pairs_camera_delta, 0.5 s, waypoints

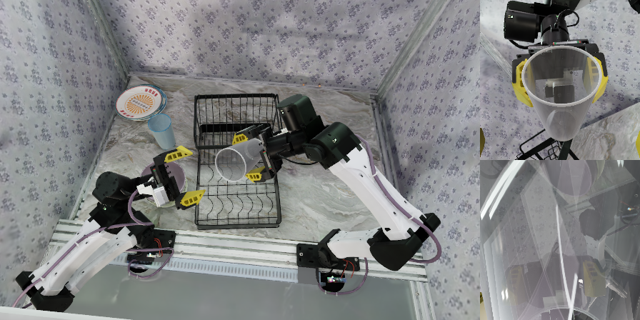R 7 -5 699, -83 23 50, 35 92 16, 77. L -111 33 677, 96 -26 -14, 28 93 23, 92. Camera 947, 1 -49 -87

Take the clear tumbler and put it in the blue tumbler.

R: position x=+0 y=-1 z=-2 rotation rx=+0.2 ry=-0.2 rz=+0.1 grip=-13 | L: position x=+52 y=-15 z=-2 rotation rx=-1.2 ry=+0.1 rz=-0.2 grip=+1
